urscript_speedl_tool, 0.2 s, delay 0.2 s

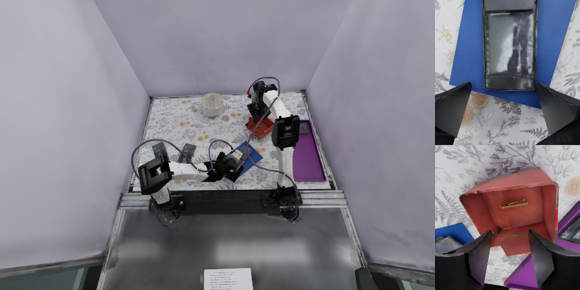R 200 854 642, -7 98 20, 92 -2 39, 51. L 9 919 355, 38 72 57, 78 7 -62, 93. Camera 952, -5 87 48, 100 6 0

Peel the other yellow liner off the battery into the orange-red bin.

speedl(in_tool([0.000, 0.002, -0.002, 0.00, 0.00, 0.01]), a=5) # right
rq_move(126) # right
speedl(in_tool([0.018, 0.006, -0.002, -0.01, 0.02, -0.02]), a=5) # left
rq_move(1) # left
